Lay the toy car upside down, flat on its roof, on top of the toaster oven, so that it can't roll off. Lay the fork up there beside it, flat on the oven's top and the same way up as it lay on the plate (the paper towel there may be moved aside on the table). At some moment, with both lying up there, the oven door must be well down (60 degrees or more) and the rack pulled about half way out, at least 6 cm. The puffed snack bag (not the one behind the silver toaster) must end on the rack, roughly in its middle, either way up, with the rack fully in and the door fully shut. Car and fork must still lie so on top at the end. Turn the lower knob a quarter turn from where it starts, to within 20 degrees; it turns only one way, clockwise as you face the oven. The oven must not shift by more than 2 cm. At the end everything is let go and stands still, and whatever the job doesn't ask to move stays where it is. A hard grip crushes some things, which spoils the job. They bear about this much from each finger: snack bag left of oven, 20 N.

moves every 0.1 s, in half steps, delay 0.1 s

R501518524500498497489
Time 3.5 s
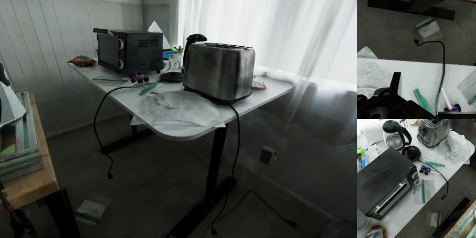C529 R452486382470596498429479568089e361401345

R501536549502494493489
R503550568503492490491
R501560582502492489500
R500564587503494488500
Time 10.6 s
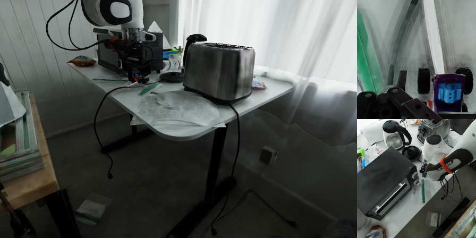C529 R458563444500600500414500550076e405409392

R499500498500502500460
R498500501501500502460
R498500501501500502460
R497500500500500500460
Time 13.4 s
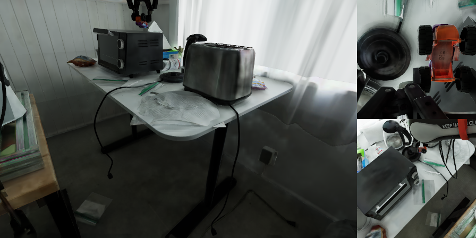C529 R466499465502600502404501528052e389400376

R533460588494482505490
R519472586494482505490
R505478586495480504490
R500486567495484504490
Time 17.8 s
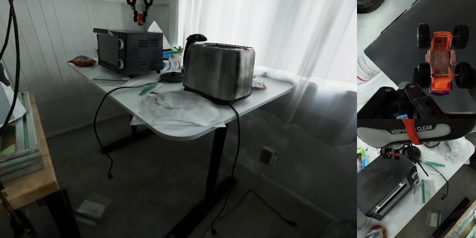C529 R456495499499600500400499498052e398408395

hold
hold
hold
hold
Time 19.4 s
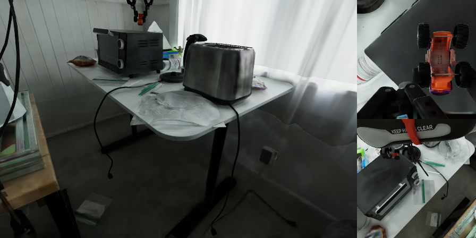C529 R456495499499600500400499498052e398408395

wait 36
R498516501
R497532502
R496540511
R497542520
R500538533
R503534540
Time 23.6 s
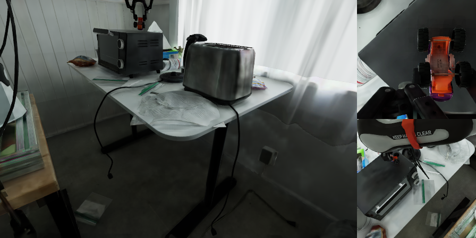C529 R455499499499600500400499498052e398408396

R505530546
R507530547
R508526541
R509526538
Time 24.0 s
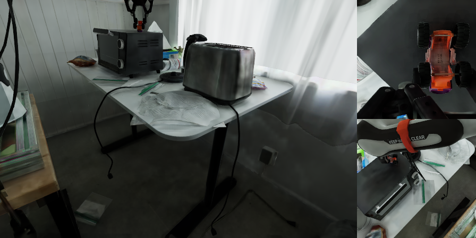C529 R454503503499600501400499498052e399410398

R509522536
R508520534
R509518528
R509518528
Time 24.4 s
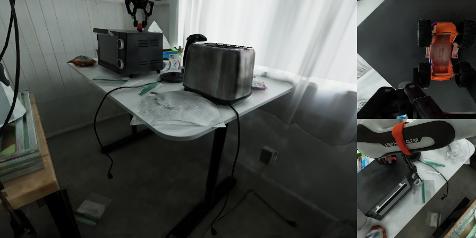C529 R454505506499600501400499498052e401412401

R508518531
R508520531
R509518528
R506518525
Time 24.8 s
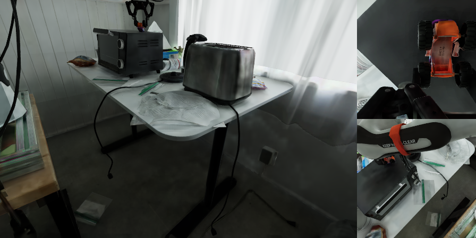C529 R455506508499600501400499499052e401413402

R506518521
R506518518
R505518516
R505518516
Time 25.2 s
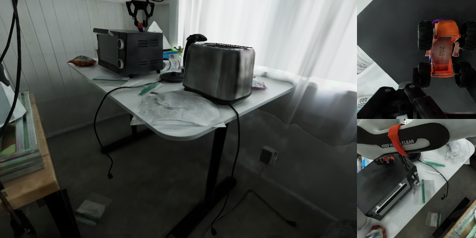C529 R455506509499600502400499498052e402414403

R505518514
R504518509
R503518508
R504518505
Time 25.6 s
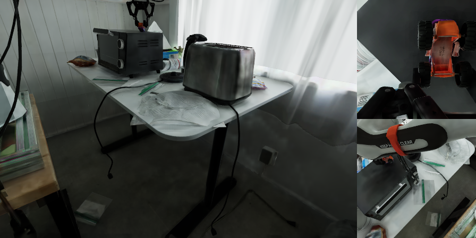C529 R455506510500600502400500498052e402414404

R501518502
R500518500
R502518499
R500518497
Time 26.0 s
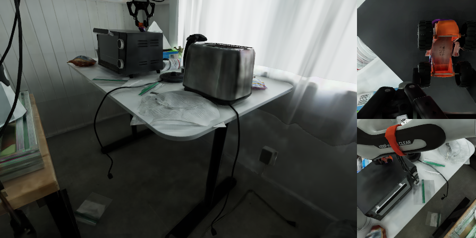C529 R455506511500600502400500498052e402415405

R500518497496500501522
R500518497496500501522
R500518497496500501522
R502512499496500501516
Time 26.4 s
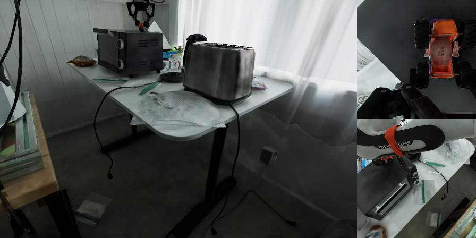C529 R455508511499600501400499498062e402415405

R503494500499500498507
R504480502
R502478499
R499484496
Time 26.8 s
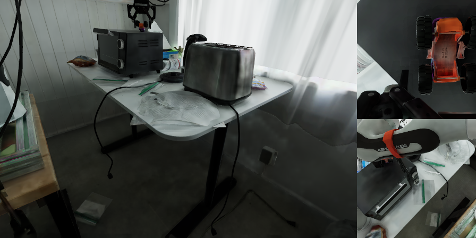C529 R456510512499600500400499498074e403417407

R497490490
R497494490
R496498491
R495500494
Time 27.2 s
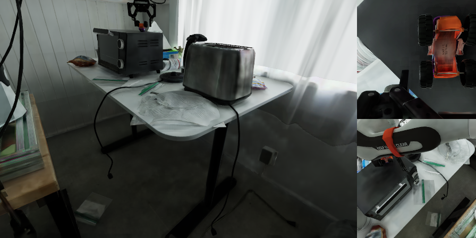C529 R456508512500600500400500498074e403416406

R496472495
R496442495
R499420486500496500466
R502410479501492502466
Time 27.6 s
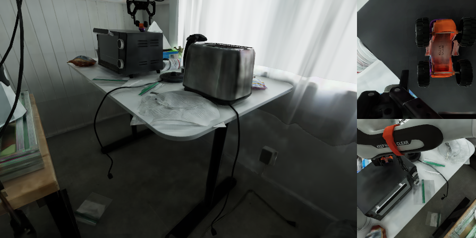C529 R455504510500600499400500498073e402415405

R507438455501482502469
R511470432501472502478
R513498410501464502487
R508512424502470503500
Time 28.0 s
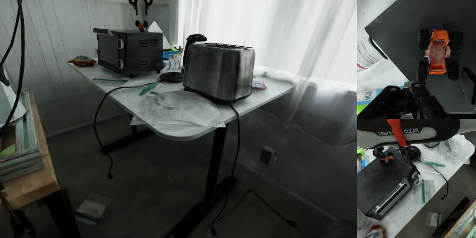C529 R457494505501600498400500492041e400411400

R504516422504470502500
R501514422507466502500
R501514412507462502500
R500510430507470502500
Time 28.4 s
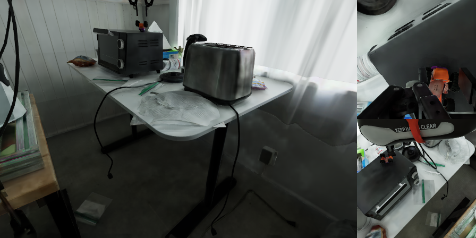C529 R459495492500600496403499478040e397407393

R499508428510470503500
R499508426510468503500
R501510417510464503500
R498510437510472503500
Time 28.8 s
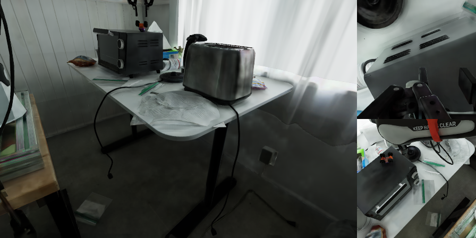C529 R460496480501600495407499464040e394403386

R499512436511470504500
R500514433511468504500
R504518422511466504500
R503514443512474503500
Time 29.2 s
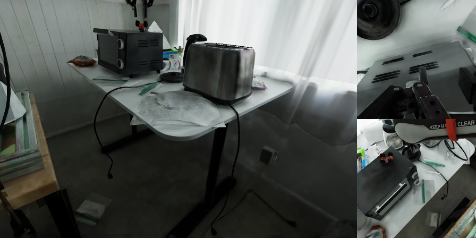C529 R461497468501600494413498451040e390401379

R504518442512474503500
R506522441511472502500
R510526430511468502500
R509522448511474502500
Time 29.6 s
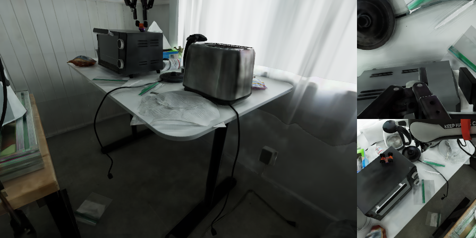C529 R463500457500600494419497441040e387399374

R512524446511476502500
R514528445511474502500
R519536436510472500500
R517528452510478500500
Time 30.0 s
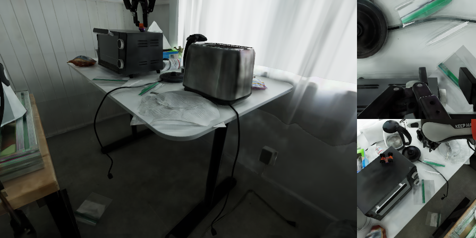C529 R465504446499600495426496432040e385399370

R517530450512478499500
R521532447512476499500
R525538436510472497500
R520530450509478498500
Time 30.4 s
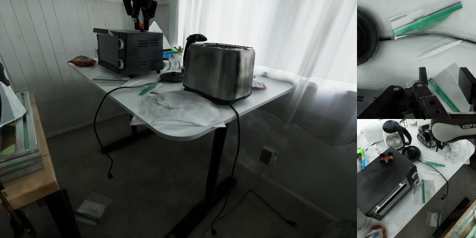C529 R468509437499600496433496425040e384398367

R523530448508478497500
R525532444508476497500
R531536434508472497500
R528528447506476495500
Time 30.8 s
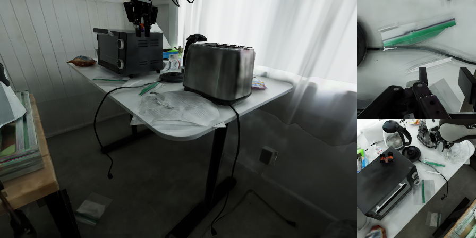C529 R470514427498600496441496419040e384398365

R530530443506476495500
R530532440506474495500
R535536429505472494500
R528528444505478494500
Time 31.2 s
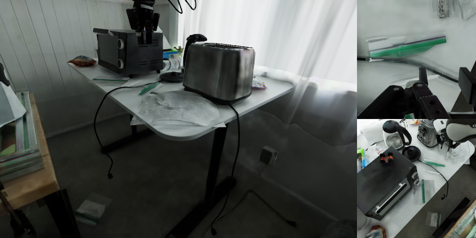C529 R473519418497600497449496414040e385398364

R530540450505480494500
R530552457505480494500
R533562458504480495500
R532568469504484495500
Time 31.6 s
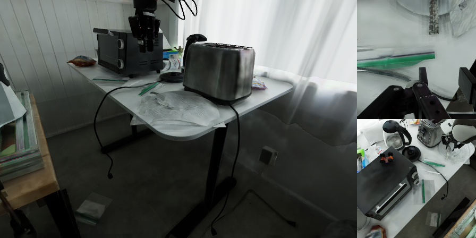C529 R476525409498600498457497410040e386398363

R531566482502490496500
R528558494504492495500
R526550501504494495500
R522540503505496496500
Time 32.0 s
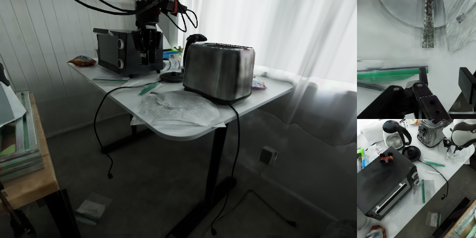C529 R478533405498600497460497408040e391399366

R521532504505496496500
R521528504508498497500
R521526504508498497500
R521526504508498497500
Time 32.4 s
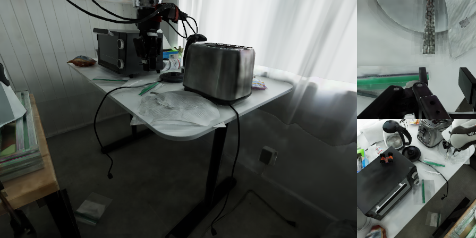C529 R478538405499600496461496408040e394400369

R518526504508498497500
R518520504508498497500
R516514505506498498500
R516510505505498496500
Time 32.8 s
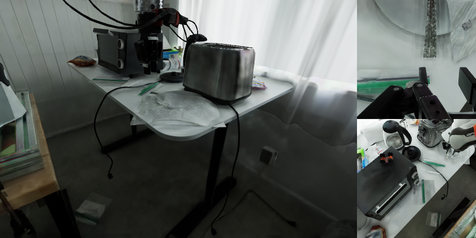C529 R479540405498600497461496408040e395401370

R518506507506498495500
R518504507506498495500
R518504507506498495500
R512506503
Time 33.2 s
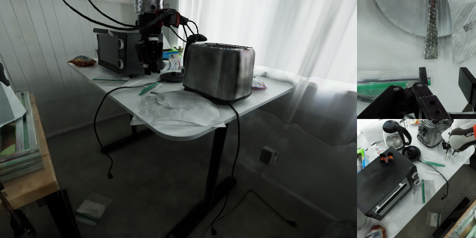C529 R480541405499600497461497408040e396401370

R507506502
R502504503
R501502504
R498498504
